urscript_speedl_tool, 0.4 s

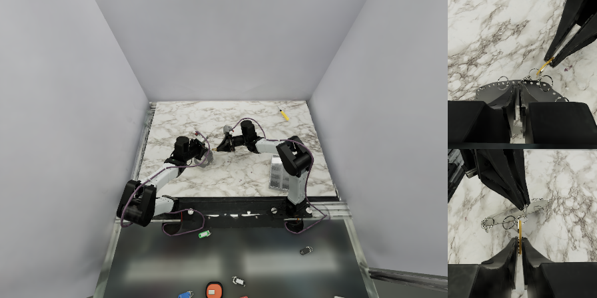R -26 844 487, -98 19 -11, -11 2 99, 4. L -99 841 484, 60 42 68, 76 -2 -65, 2. Camera 952, 0 87 50, 100 0 0

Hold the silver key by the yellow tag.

speedl(in_tool([0.025, 0.001, -0.001, 0.00, 0.00, 0.00]), a=5) # right
rq_move(249) # right
speedl(in_tool([0.000, 0.001, 0.000, 0.00, 0.00, 0.00]), a=5) # left
rq_move(255) # left
